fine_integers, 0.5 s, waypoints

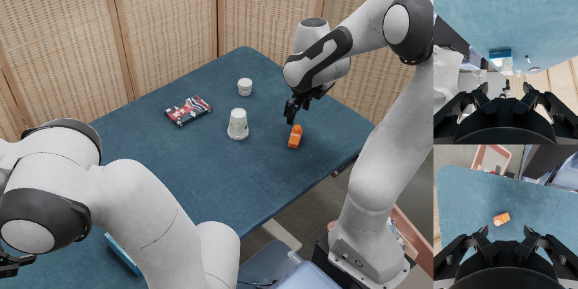R 381 -383 133, 0 0 -100, -25 97 0, 85. L 379 470 207, -3 -91 -42, 100 -3 0, 85. Camera -332 454 1088, 57 -41 -71, -59 -80 -1
38137,-38293,13280,-3912,31147,37,8495,37911,47007,20685,15498,15026,-9921,8499

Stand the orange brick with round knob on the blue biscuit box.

39075,-39756,10851,-4316,31103,-92,5800,37907,47006,20683,15496,15025,-9925,8500
